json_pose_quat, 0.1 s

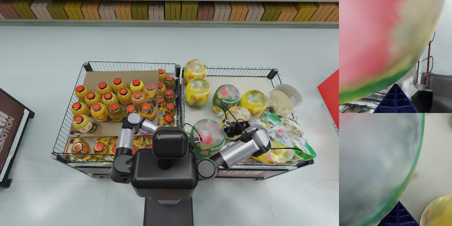R 355 -424 250, 25 55 -79, 92 -38 2, 0. L 219 -193 246, 8 -57 -82, -99 -14 0, 0. Camera -184 -25 1480, 49 1 -87, 2 -100 0
{"right": {"position": [0.355, -0.424, 0.250], "rotation": [0.169, -0.785, -0.529, -0.273], "gripper": 0.000}, "left": {"position": [0.219, -0.193, 0.246], "rotation": [0.197, 0.722, -0.624, 0.226], "gripper": 0.000}}

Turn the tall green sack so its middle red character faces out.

{"right": {"position": [0.349, -0.416, 0.248], "rotation": [0.183, -0.782, -0.531, -0.270]}}
